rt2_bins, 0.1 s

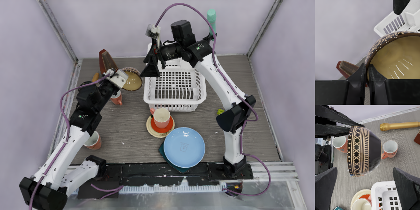R 343 76 370, 0 96 -29, 97 -7 -23, 89. L 329 180 349, 89 -45 -1, -39 -75 -53, 6. Camera -176 16 958, 50 1 -87, -1 -100 -2

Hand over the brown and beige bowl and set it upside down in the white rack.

0 128 130 128 129 128 128 0 128 128 128 128 128 128 255
